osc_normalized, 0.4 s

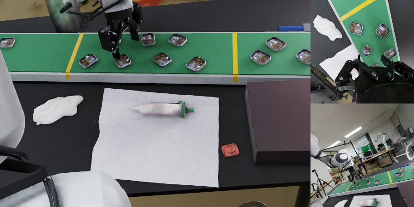R 609 14 96, -3 0 -100, 88 -47 -3, 78. Camera -123 -204 748, 63 14 -76, 9 -99 -11

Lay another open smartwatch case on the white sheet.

[-0.063, -0.348, 0.000, -0.002, 0.006, -0.096, -0.81]
